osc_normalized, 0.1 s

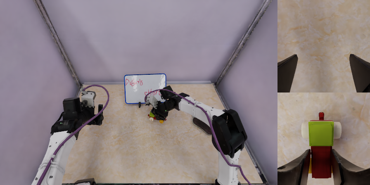R 402 -44 70, 19 51 -84, 96 -28 4, 33. L 329 318 194, 75 -12 -65, -16 -99 0, 87. Camera -46 72 813, 66 1 -75, 0 -100 -1

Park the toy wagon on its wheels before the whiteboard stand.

[-0.011, 0.046, -0.032, 0.004, -0.002, 0.063, 0.65, 0.000, 0.000, 0.000, 0.000, 0.000, 0.000, -1.00]
